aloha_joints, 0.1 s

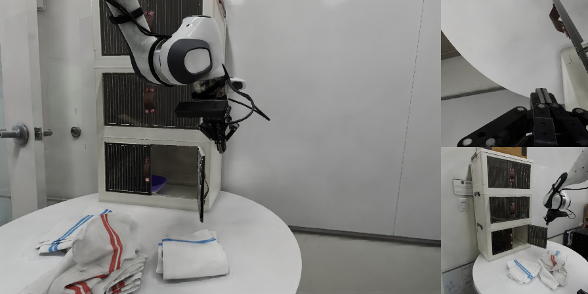R joints -12 29 -8 -110 16 163 -17, 685 -258 265, 41 -14 -90, 28 96 -2, 0. Camera 47 -354 347, 98 16 -12, 16 -99 3
[-0.218, 0.503, -0.141, -1.913, 0.275, 2.842, -0.293, 0.01]

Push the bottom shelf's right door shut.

[-0.231, 0.541, -0.082, -1.967, 0.316, 2.925, -0.320, 0.00]
